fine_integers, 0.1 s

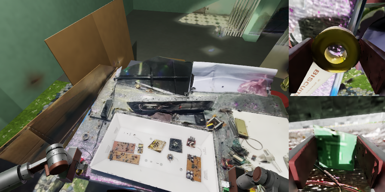R 207 -456 24, 0 0 -100, 94 -34 0, 40. L 311 379 41, 0 1 -100, -100 4 0, 46. Base. Camera 62 -2 922, 70 -1 -72, -1 -100 0
20658,-45612,2410,25745,18000,-54,4039,31052,37855,4145,-21688,22675,56,4585,0,0,0

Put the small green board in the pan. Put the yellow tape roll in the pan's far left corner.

20659,-45594,3377,25747,17999,-55,0,31110,37825,5367,-21706,22658,54,96,-2,-11,0
